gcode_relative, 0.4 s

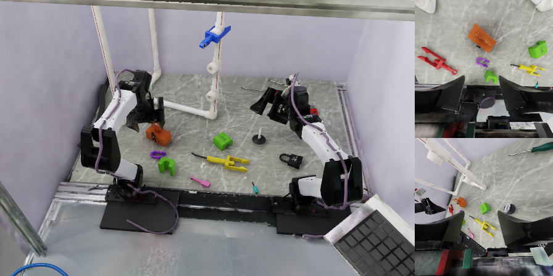R 273 -151 226, 77 54 -35, 27 -77 -58, 87. L 211 266 167, 43 -4 -90, 13 -99 11, 87. Camera -740 -45 1165, 67 7 -74, 9 -100 -1

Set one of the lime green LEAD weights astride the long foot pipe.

T2 G91 G1 X-16.9 Y-22.4 Z-24.5 A1.2 B14.4 C-6.7 S87.0
